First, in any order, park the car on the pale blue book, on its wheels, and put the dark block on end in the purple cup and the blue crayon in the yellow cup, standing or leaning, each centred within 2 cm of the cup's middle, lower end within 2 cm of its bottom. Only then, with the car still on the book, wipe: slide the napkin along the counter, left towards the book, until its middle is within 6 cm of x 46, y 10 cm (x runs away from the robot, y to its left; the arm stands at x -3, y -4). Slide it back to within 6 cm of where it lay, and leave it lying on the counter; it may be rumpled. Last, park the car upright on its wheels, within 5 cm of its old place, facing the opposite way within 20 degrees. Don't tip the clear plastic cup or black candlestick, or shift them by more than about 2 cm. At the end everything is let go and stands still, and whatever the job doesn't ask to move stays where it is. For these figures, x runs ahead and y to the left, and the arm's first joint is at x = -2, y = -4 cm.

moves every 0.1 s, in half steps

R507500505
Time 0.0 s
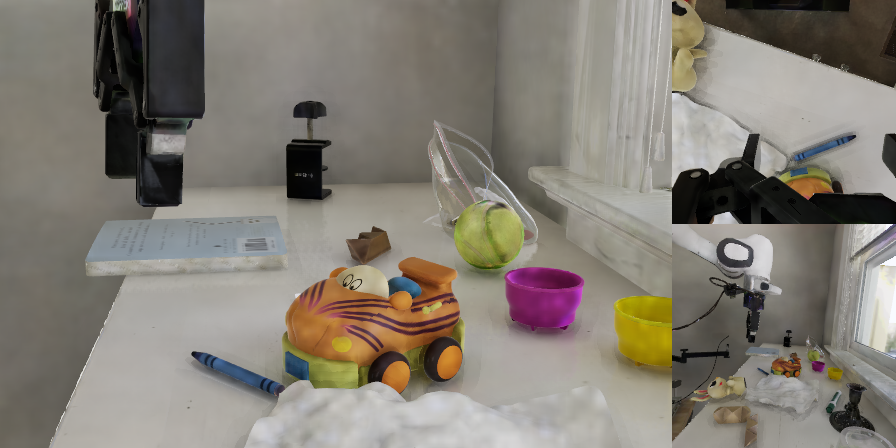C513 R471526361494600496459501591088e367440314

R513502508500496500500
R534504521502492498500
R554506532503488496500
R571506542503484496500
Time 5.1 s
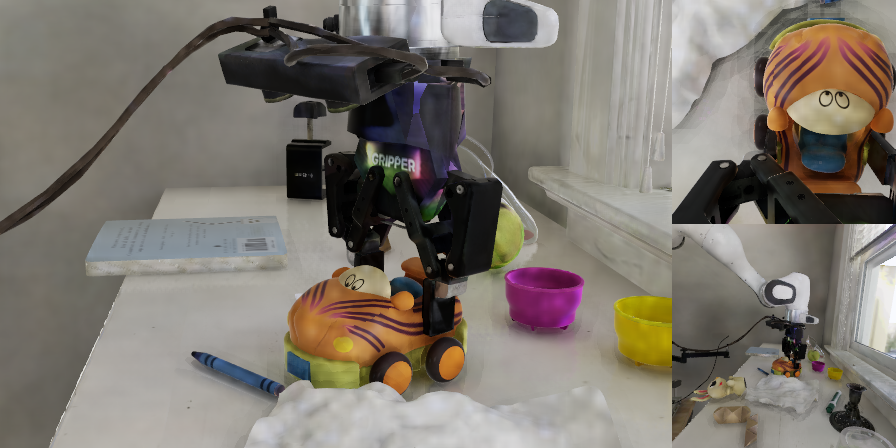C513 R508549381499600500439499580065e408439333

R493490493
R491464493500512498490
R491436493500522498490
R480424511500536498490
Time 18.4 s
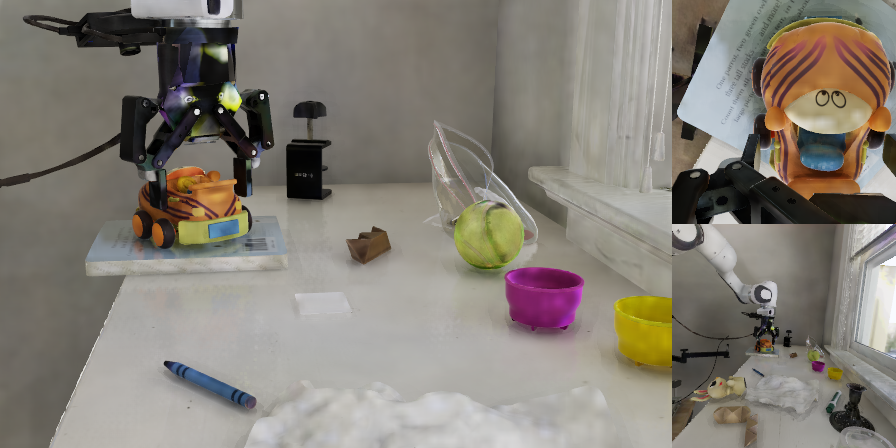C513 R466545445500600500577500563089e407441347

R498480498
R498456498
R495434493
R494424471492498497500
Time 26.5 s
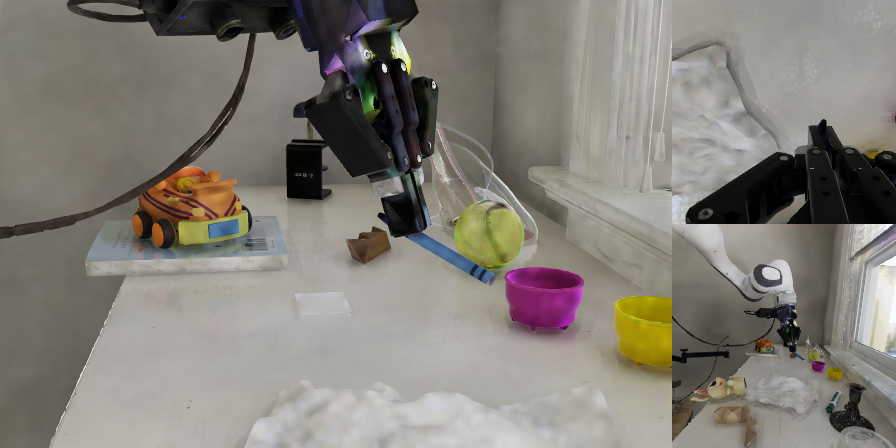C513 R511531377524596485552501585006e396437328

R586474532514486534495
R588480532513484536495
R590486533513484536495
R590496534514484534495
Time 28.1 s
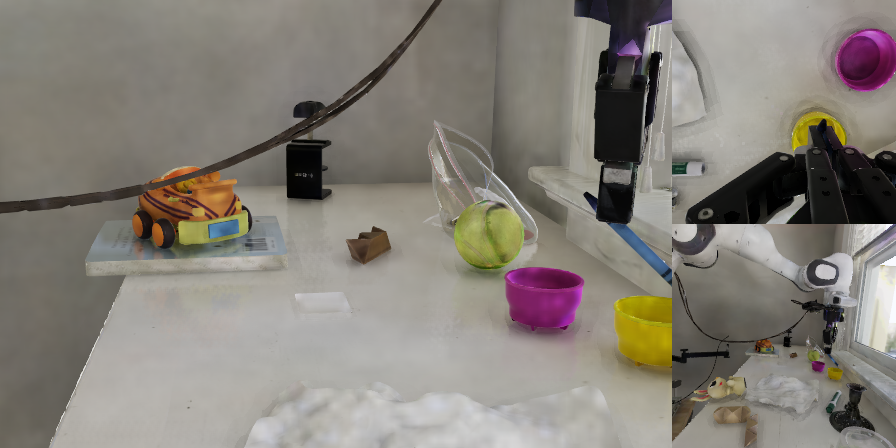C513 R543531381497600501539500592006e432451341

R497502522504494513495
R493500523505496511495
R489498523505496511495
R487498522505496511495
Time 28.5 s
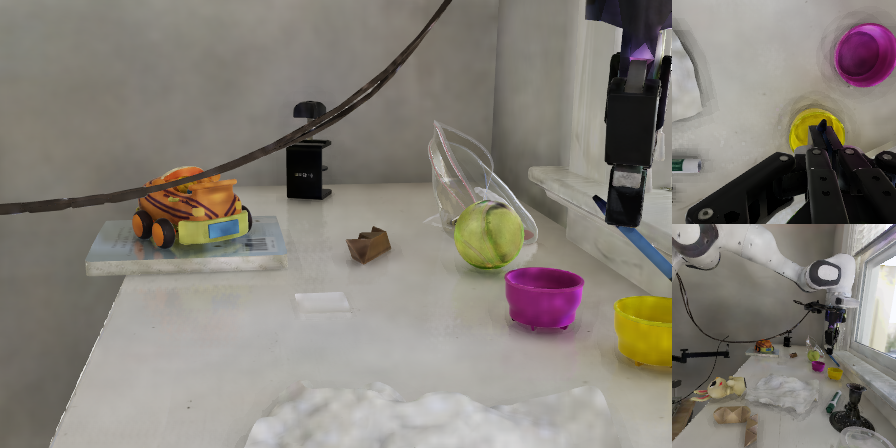C513 R544532382496600501538500592006e434452341

R485498522505496511495
R489498519503496508495
R494500513
R497502510
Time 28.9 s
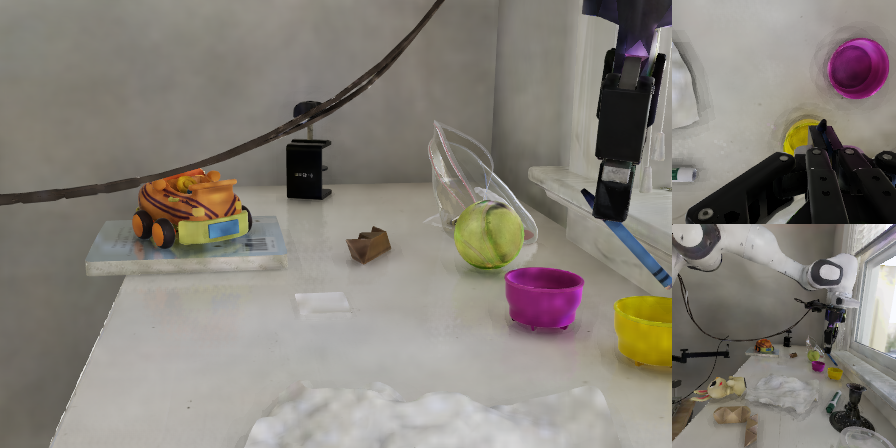C513 R542531384492600503537500593006e435453342

R497502506
hold
hold
R499498496
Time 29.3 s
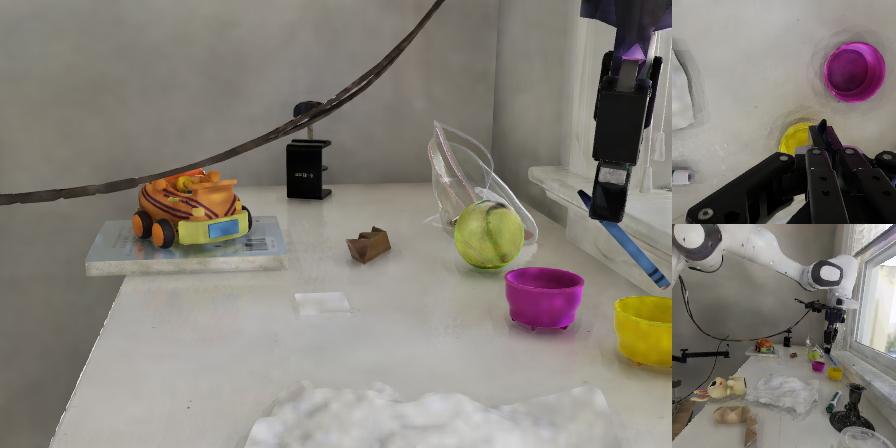C513 R542532385491600503536501593006e435453343

R501498496
R499498496
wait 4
R500506498
R503514496
R505528495
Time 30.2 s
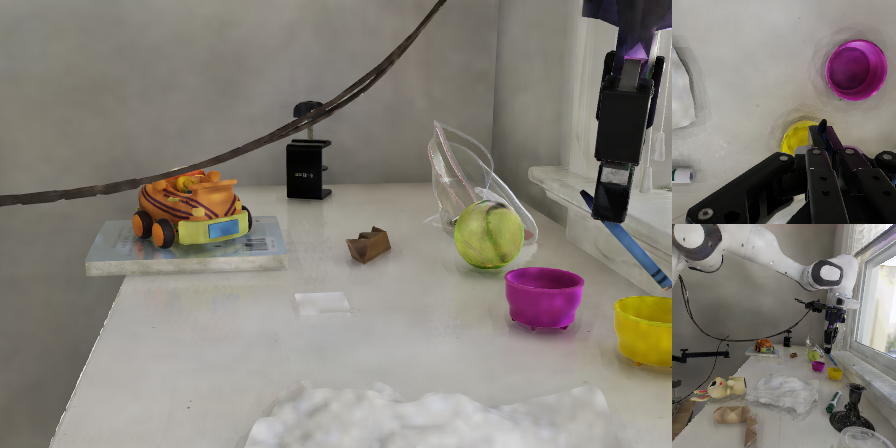C513 R543532384491600503537501593006e436454343

R509540495
R511552495
R517558496
R518554498
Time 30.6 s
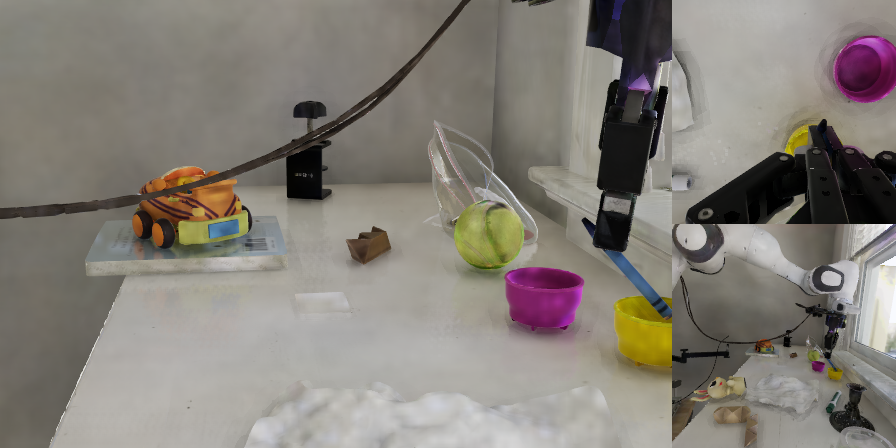C513 R543537383490599502537502593006e437455343

R516546498
R514534500
R510522499505500495495
R508514501505500495516
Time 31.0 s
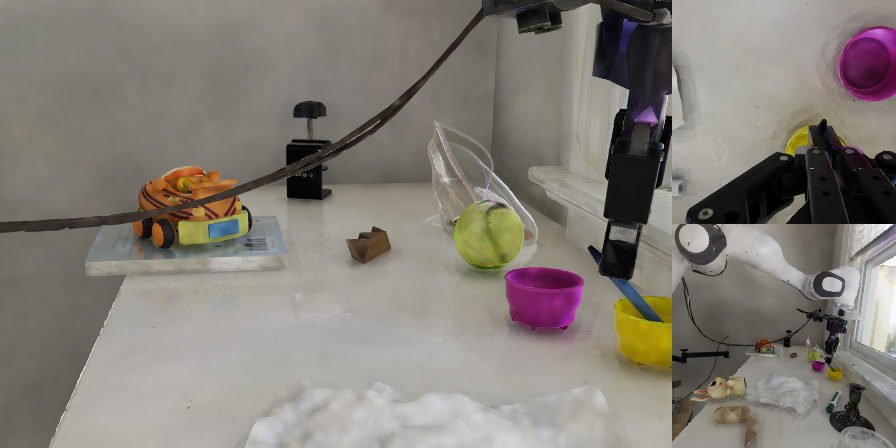C513 R544541383490599502537502593006e438456344

R508510501505500495516
R506508501503500496515
R504506501503500496506
R502496498
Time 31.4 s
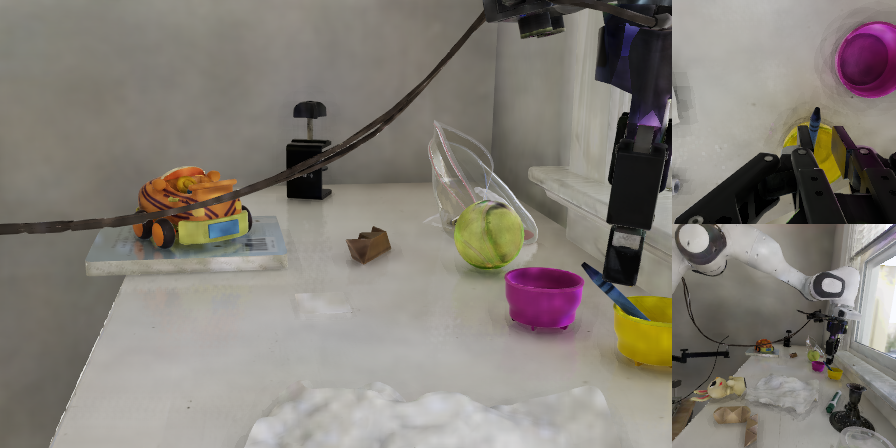C513 R545542383491600502537501593022e438456343

R500484498
R493462505503494496500
R488442511503488494500
R473450535506474489500
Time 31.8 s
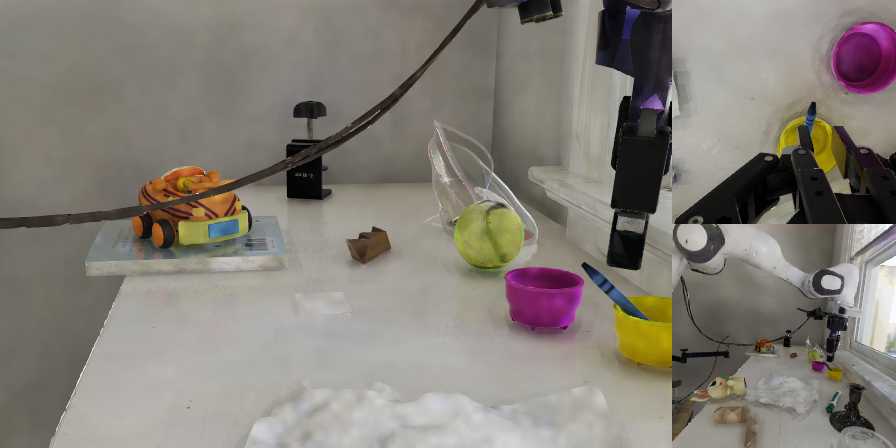C513 R545538384494600503534499594022e436454343

R454464556506462483500
R440484573507454479500
R431496575507450477500
R427498573505448476500
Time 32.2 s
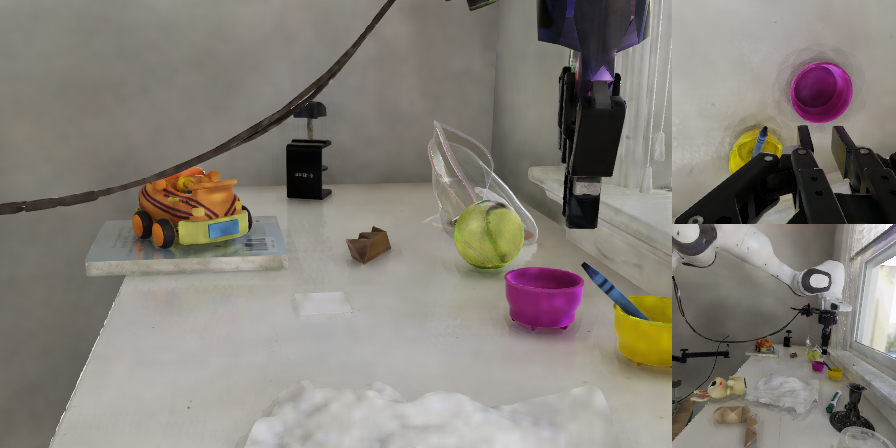C513 R540535396502600509512491599022e429449342

R428498567505448475500
R429496563504450474500
R431494561504450474500
R431494563504448474513
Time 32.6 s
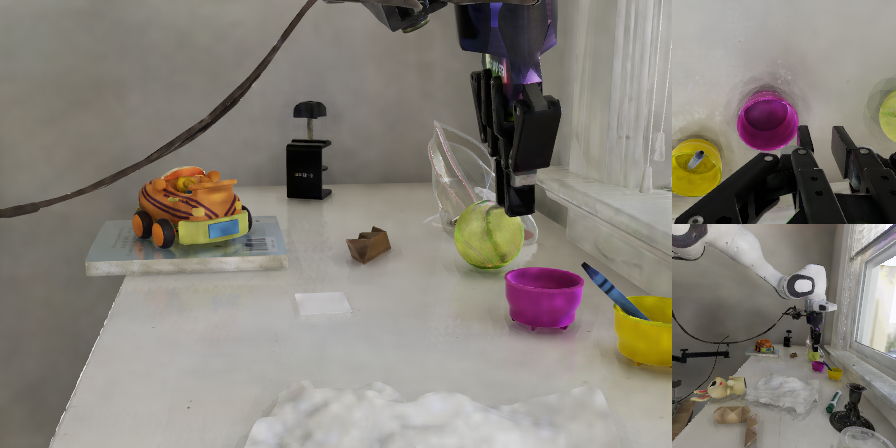C513 R531535408511598515485487598023e421445341

R433494565506448473513
R434494568506448473524
R434494570507448475515
R434492572507448475513
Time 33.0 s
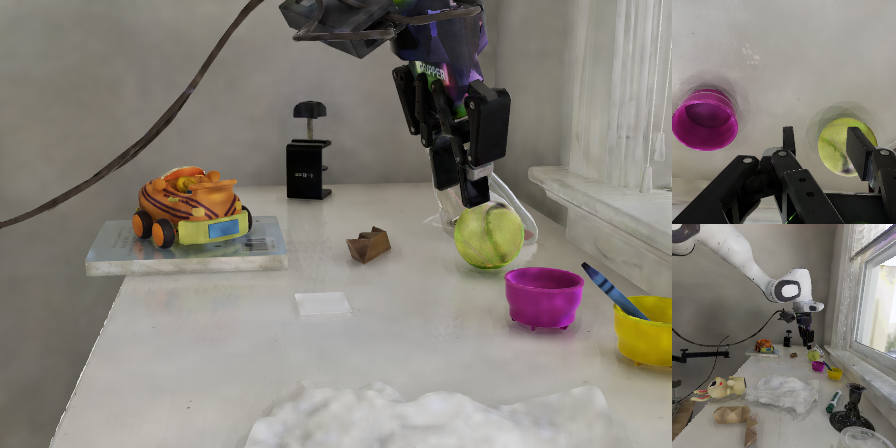C513 R522535419519595523458487590046e414442340

R436492572507448475505
R435492574507448475500
R437492574507448475500
R440492573507450477500
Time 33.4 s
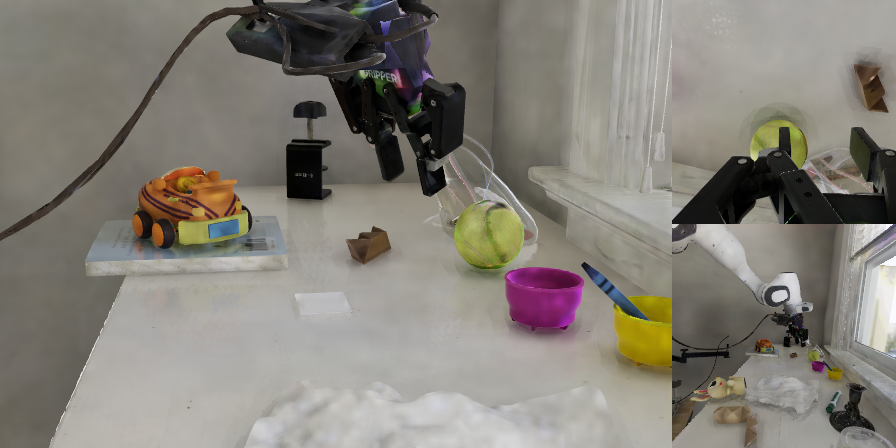C513 R514535431524592533435490575048e410441340

R444490567507454479500
R454490554507462481500
R464498544504468482500
R471506534504474486500
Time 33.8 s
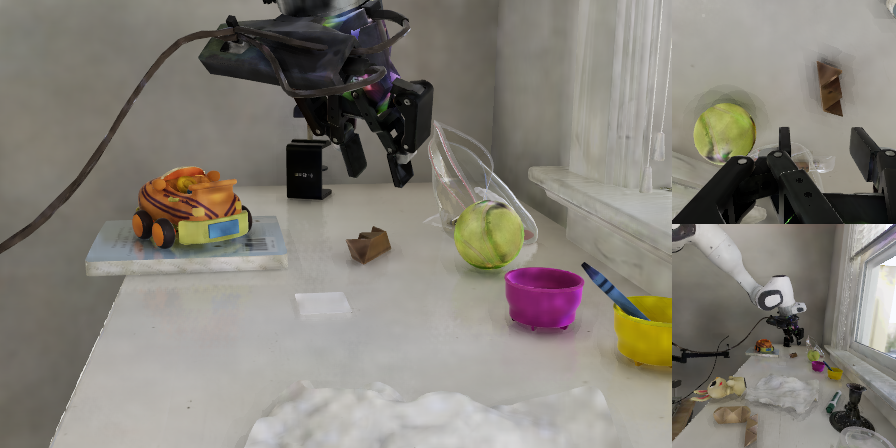C513 R508535439525588540421494561048e408440341

R476510529504476488500
R480510526503480490500
R485508524503482490500
R489506523503486492500
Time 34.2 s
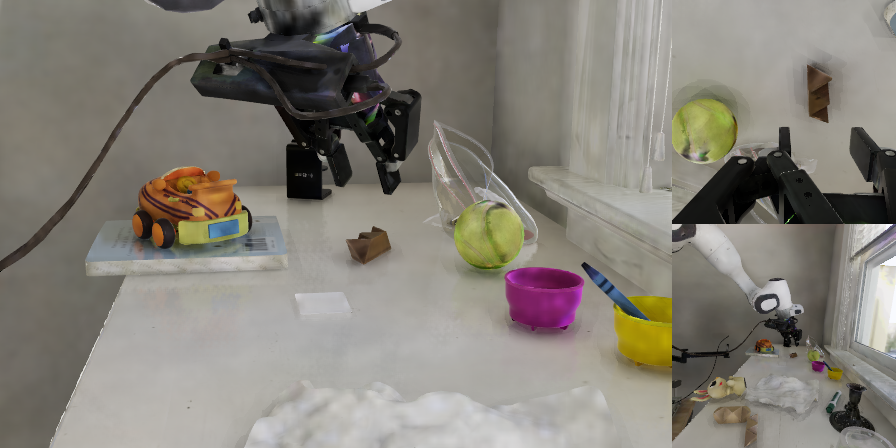C513 R505537441525586543416497554048e408440341

R491508521503486494500
R493512519503488494500
R495514520503488494500
R497512520503490494500
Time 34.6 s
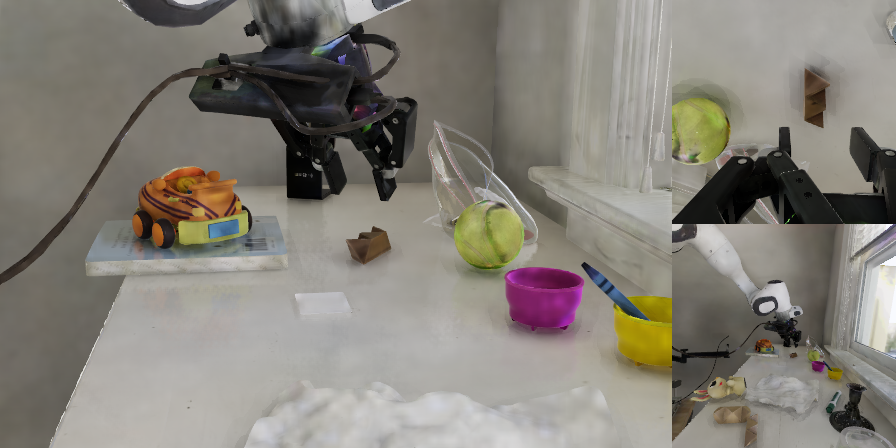C513 R504539441525586545413499550048e408440341

R498508518503492496500
R500502518502494498500
R500498518
R500496518
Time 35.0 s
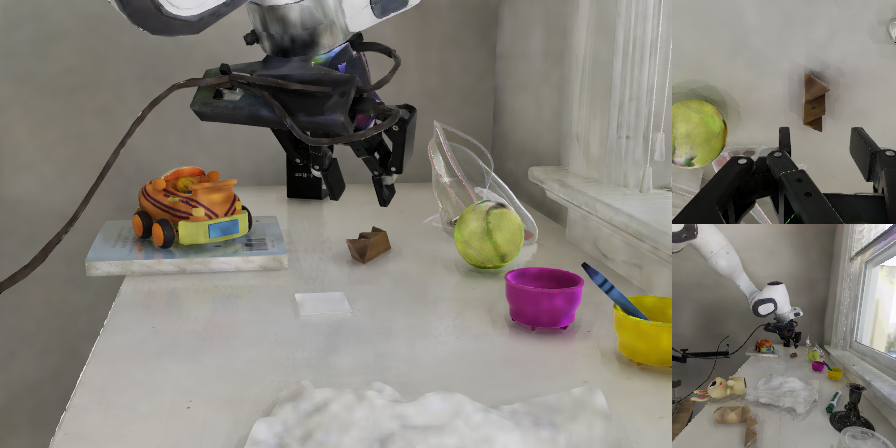C513 R504540441525585546412499548048e408440342

R500496518
R502496516
R504496513
R507498509
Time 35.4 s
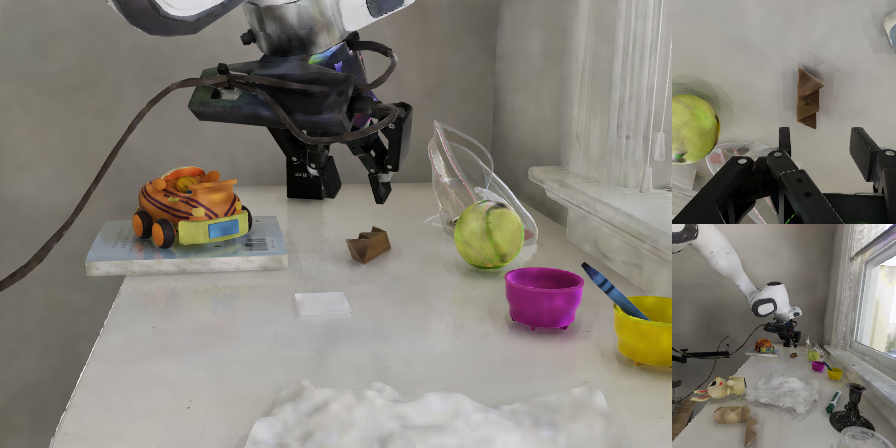C513 R503540443525585547412499547048e408440342

R507498505
R506500503
hold
hold
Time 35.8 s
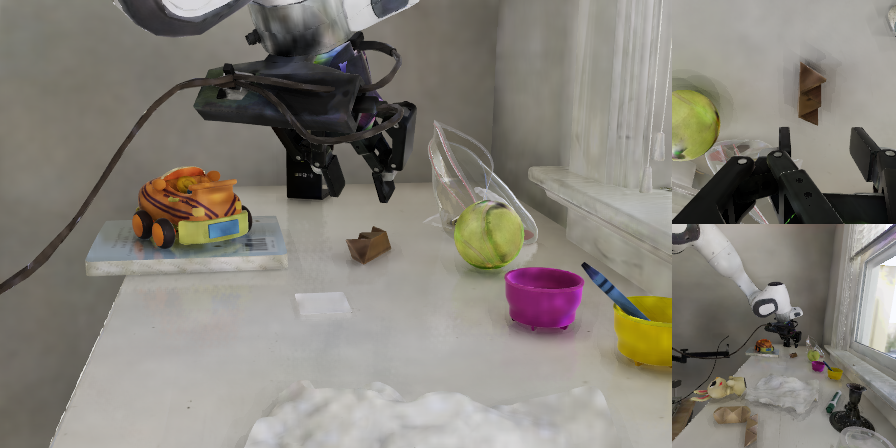C513 R504540444525585547412499547048e409441343

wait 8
R498508500
R500516502
R503540506
R507562511
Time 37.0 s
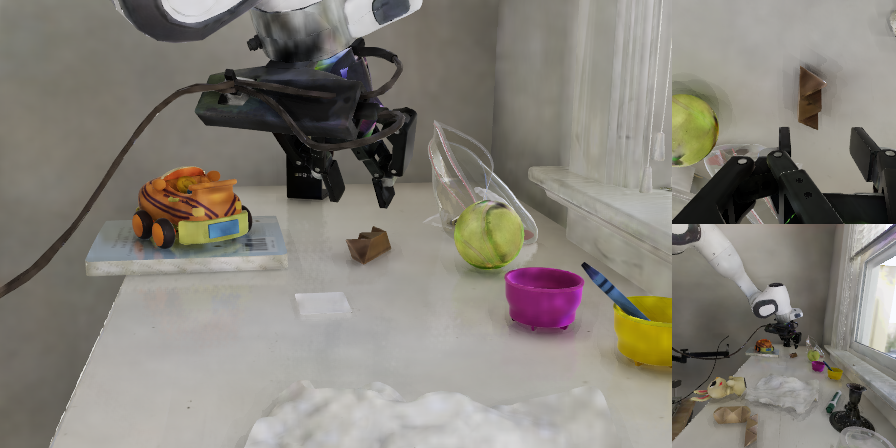C513 R504542444524585547412499547048e410441343

R507572511
R507574509
R505560505
R506546503
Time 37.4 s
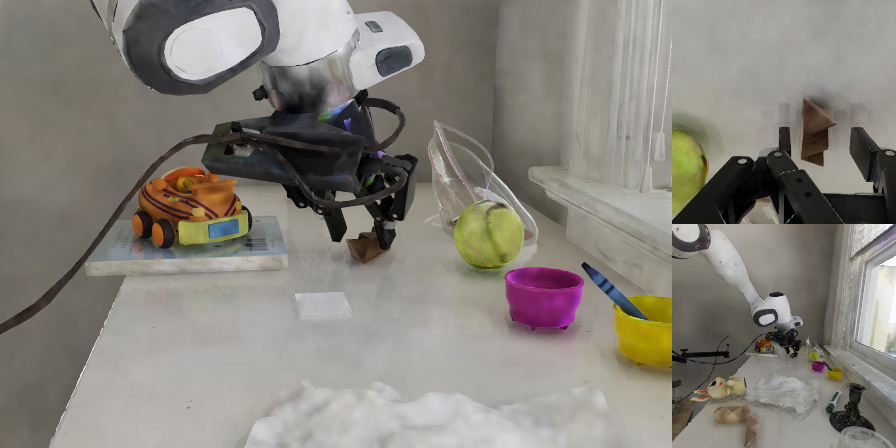C513 R504552445523585547412498547048e415444347

R504526501501500496460
R504512501501500496460
R502506500501500496460
R500504500500500498465
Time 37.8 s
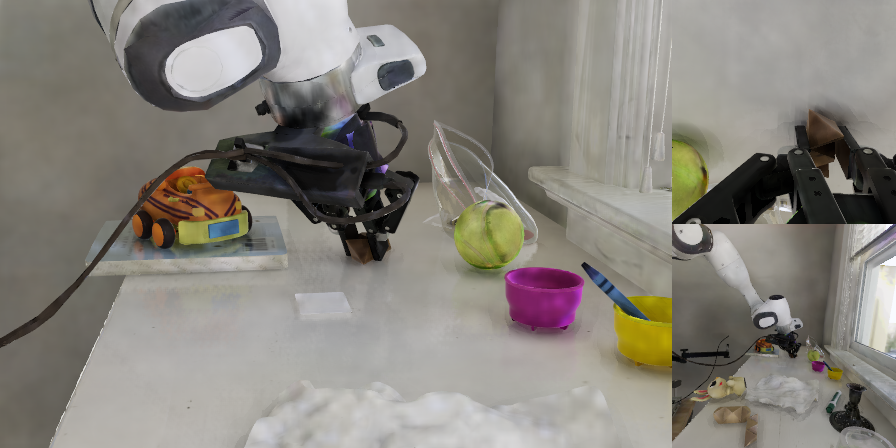C513 R505554445524585547412499547023e417445347

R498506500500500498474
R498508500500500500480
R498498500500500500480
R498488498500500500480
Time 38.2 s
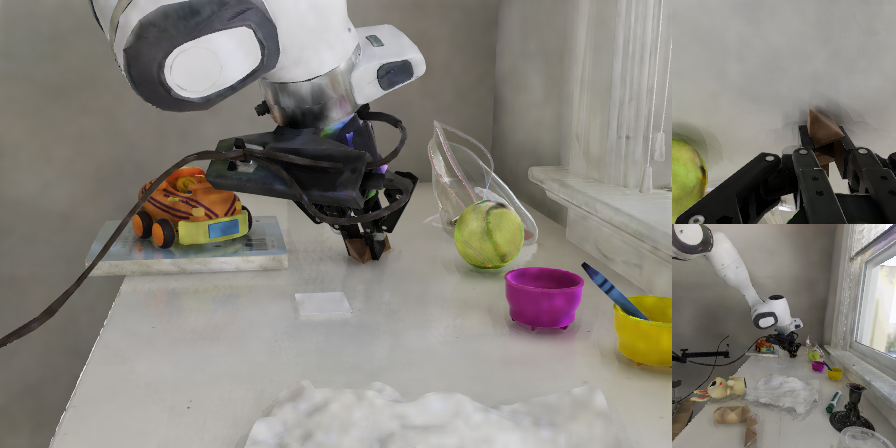C513 R505554445524585547412499547021e416444347

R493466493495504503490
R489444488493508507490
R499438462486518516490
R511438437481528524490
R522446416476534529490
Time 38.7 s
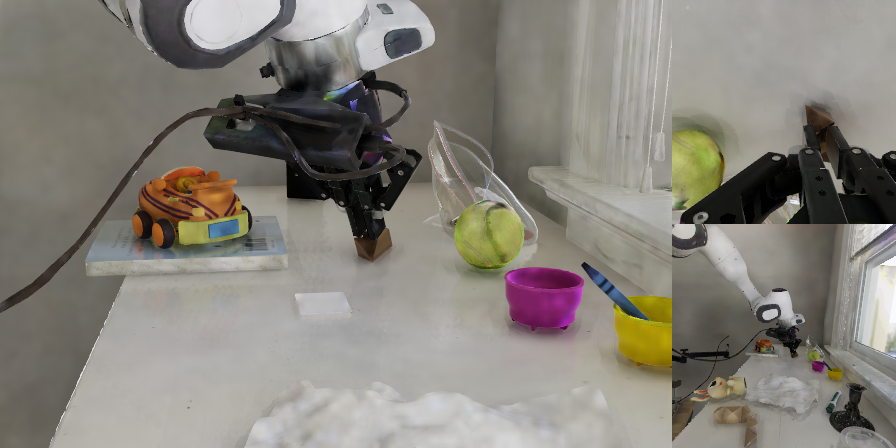C513 R506547441521589541415495553010e414443345

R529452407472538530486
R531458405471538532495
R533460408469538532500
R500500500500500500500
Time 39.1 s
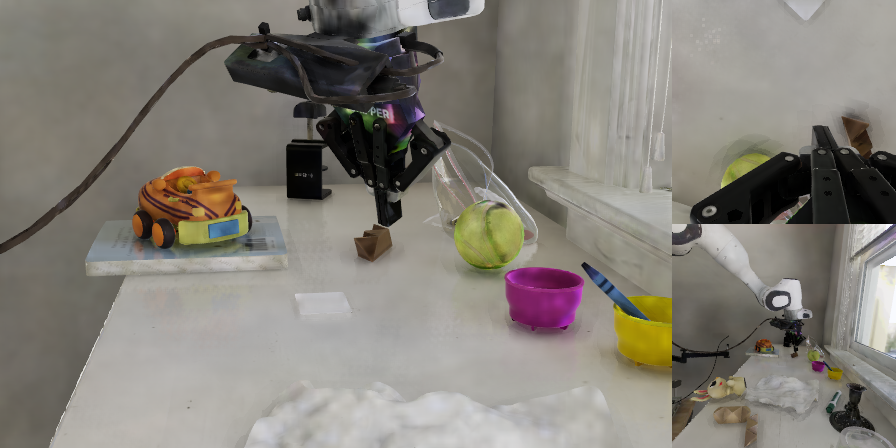C513 R510542429513595529425490566000e413442342

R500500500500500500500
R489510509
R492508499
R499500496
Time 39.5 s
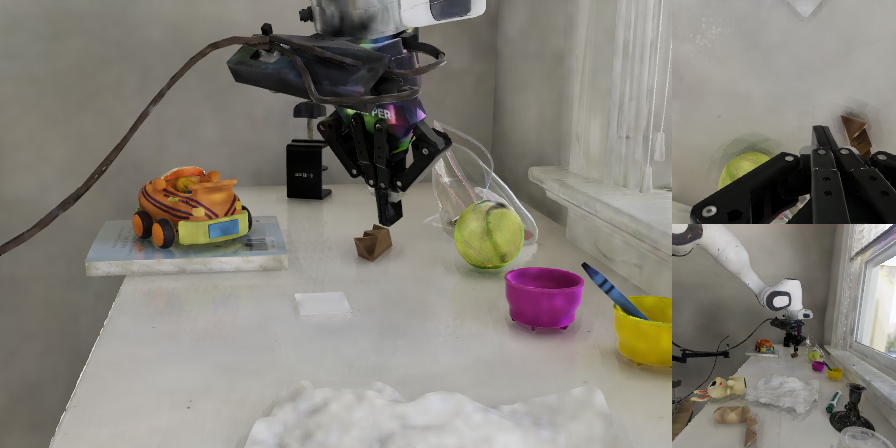C513 R510543430512595530424490565000e413442342

R499498496
R499498496
R497498504503498496514
R494496511505492493512
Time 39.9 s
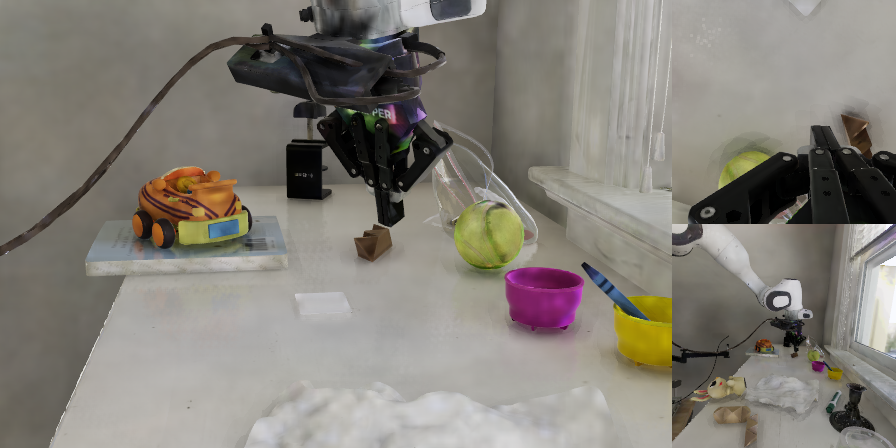C513 R510543431513594530424490564008e413442343

R489492533510480485522
R482490546513474482512
R480490542513476482511
R481492538510478483514
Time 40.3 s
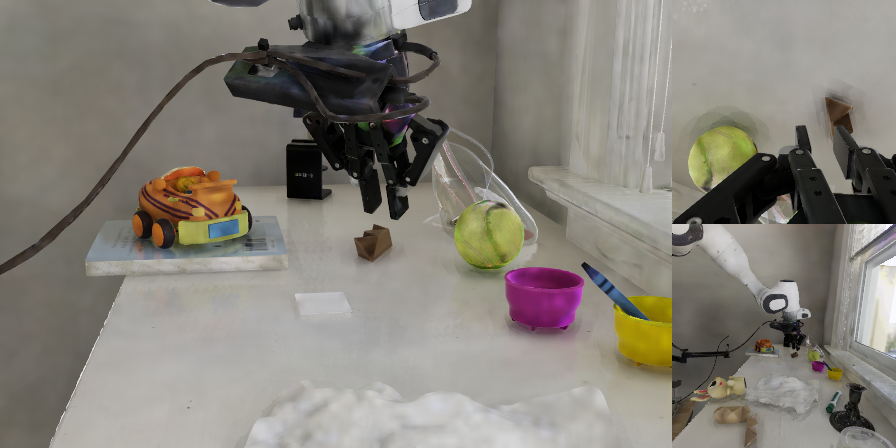C513 R509542437517591538417492555026e413442343

R484492530510480485512
R486490526508480485510
R487490522508484487500
R487492518506486489500
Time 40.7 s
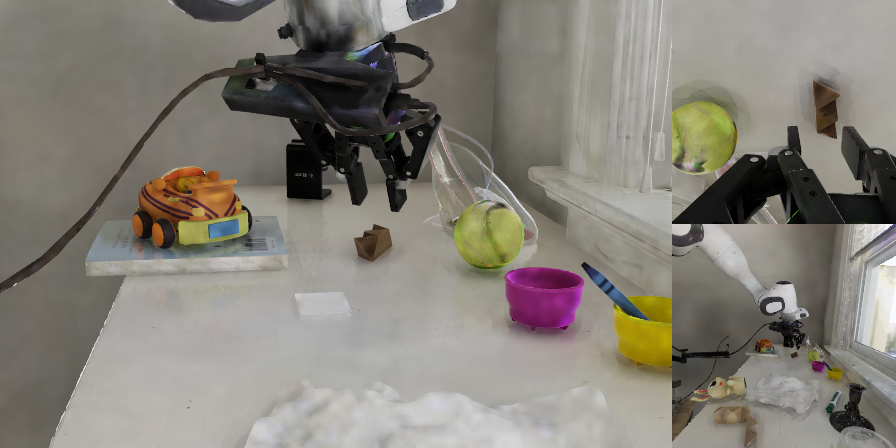C513 R508541442519588544412496547037e412442344

R488494515505490491500
R490494513505490493512
R490494515505490493512
R490492515505488491510
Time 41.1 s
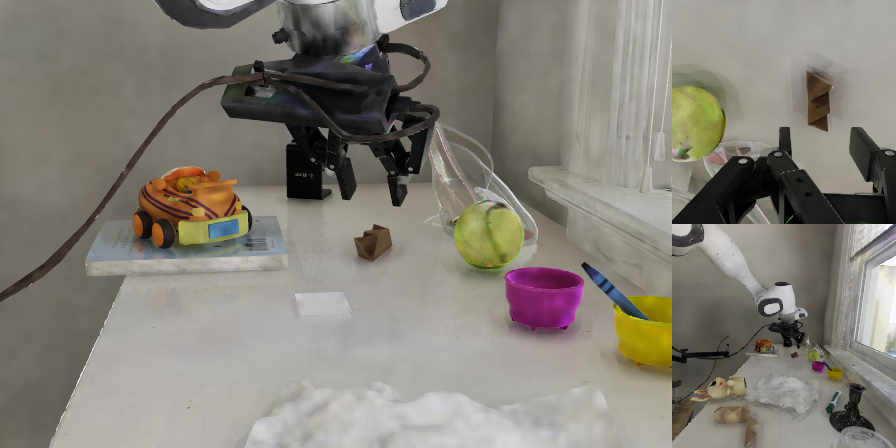C513 R507540444520586547409498542048e412442344

R492494511503492492500
R493496505501494496500
R496498501
R496498499
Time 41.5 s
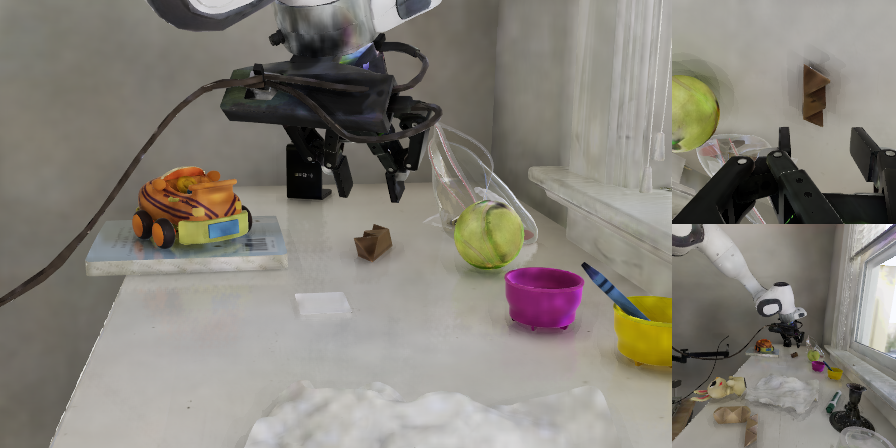C513 R506540445520585549408499540049e412442344

R496498499
R496498499
R496498499
R496498499
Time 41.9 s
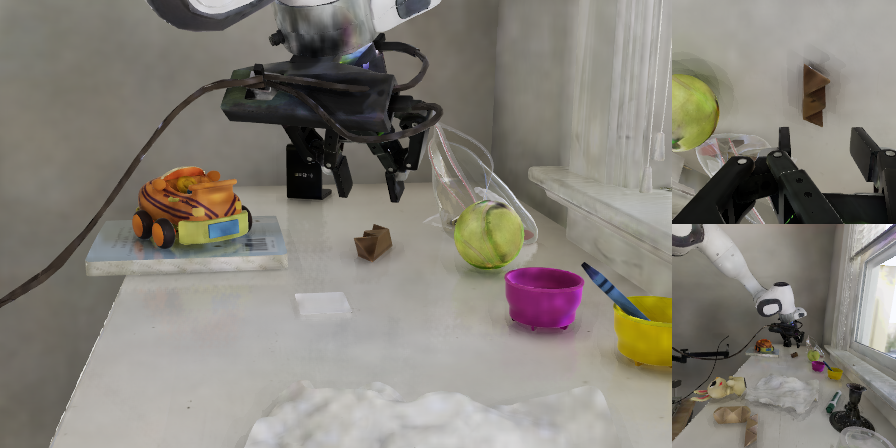C513 R506540445520585549408499539049e412442344

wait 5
R500506500
R500514502
R503532508
R506544515500498498500
R510548517
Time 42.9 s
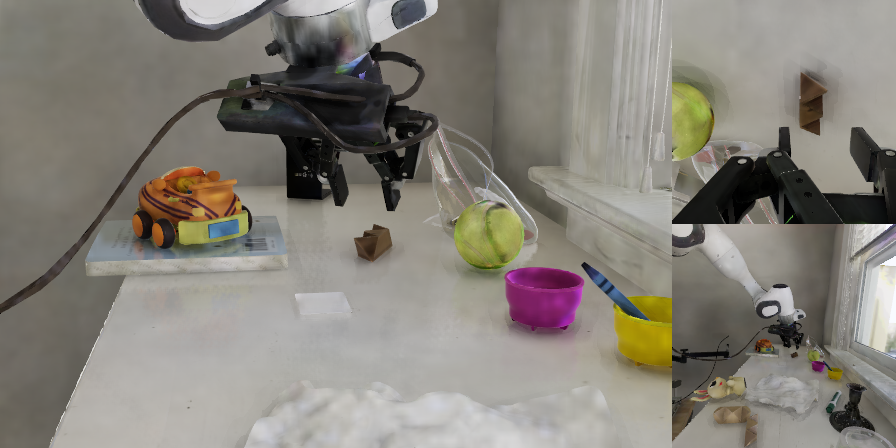C513 R505543445520585548408500538049e413442345

R512550518
R512546516
R510538514
R511532512
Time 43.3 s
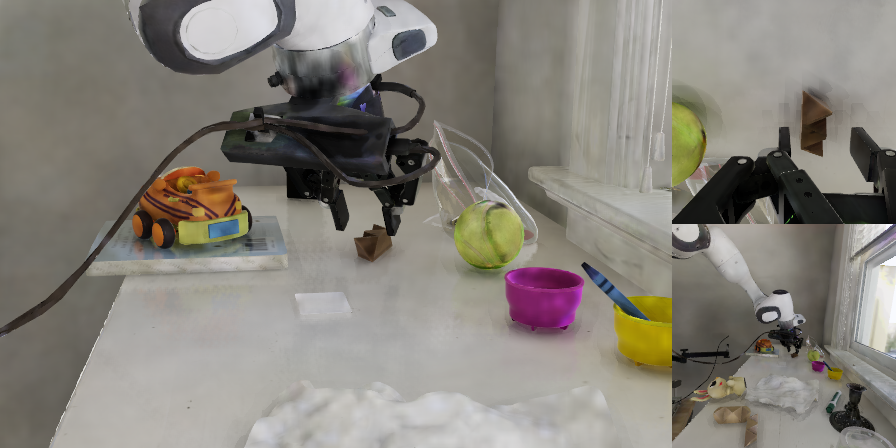C513 R506549446520585548407500538049e415444347

R511528512
R509520509
R509520509
R509522509
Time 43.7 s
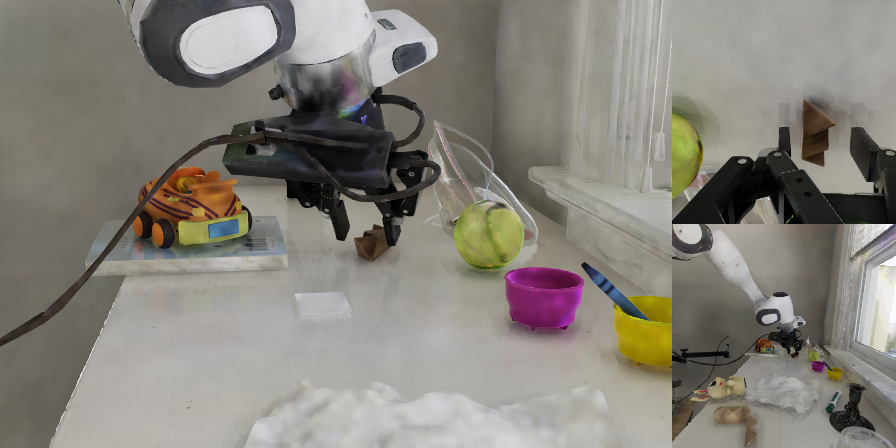C513 R506551447520585548407500538049e417445347

R509522507
R509520507502500500460
R509516507502500500460
R509510507502500500460
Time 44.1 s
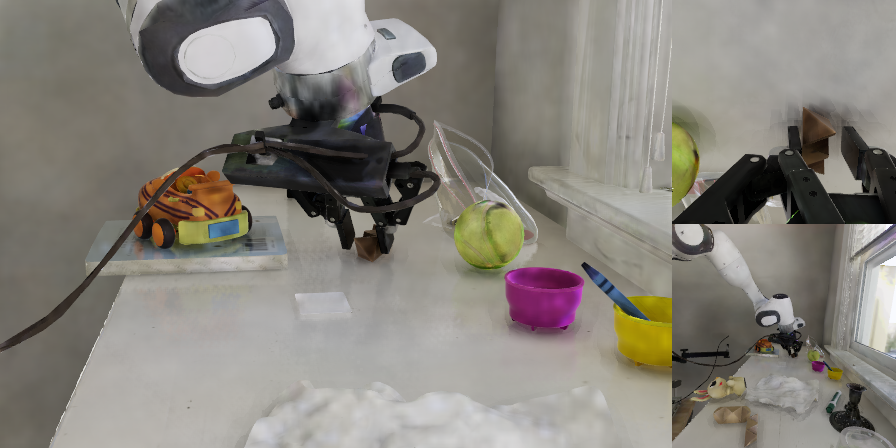C513 R505553447519585549407500537031e417445348

R509508507502502500464
R511506506502502500474
R509508505500500500481
R509508505500500500481
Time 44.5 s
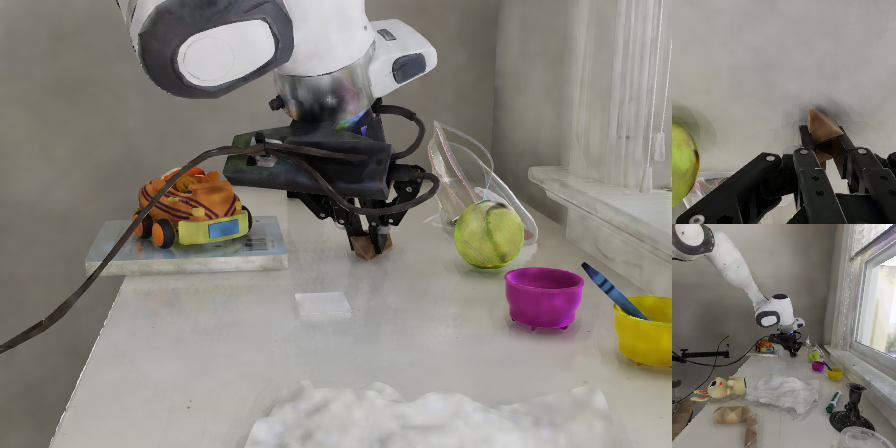C513 R506553447520585549407500538020e418445348

R507508505500500500481
R507508505
R504508503
R502508500
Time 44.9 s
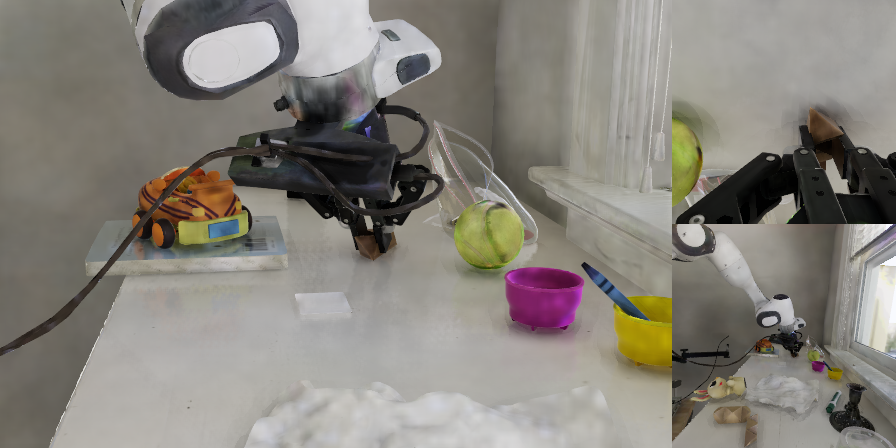C513 R507553448520585549408500538020e418446348

R498508500
R498508498
R496508497
R496506497
R496506497
R496506497
R496506497
R496506497
R496506497
R496506497
R496506497
R496506497
R496506497
R496506497
R496498497
R496488497
R488468496495504503490
R479450493493508507490
